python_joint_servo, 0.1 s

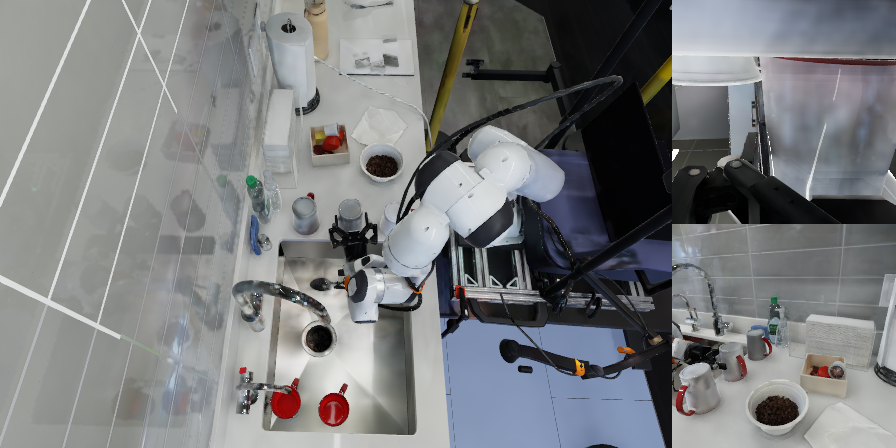R joints 52 46 -12 -122 -55 90 164, 412 29 66, 17 -99 0, 99 17 -1, 88. Camera 419 673 1262, 3 -45 -89, -100 -7 0
arm.servo_j([0.907, 0.812, -0.208, -2.125, -0.961, 1.569, 2.858])
arm.gripper.move(0.088)

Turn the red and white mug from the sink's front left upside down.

arm.servo_j([0.904, 0.807, -0.212, -2.128, -0.965, 1.570, 2.865])
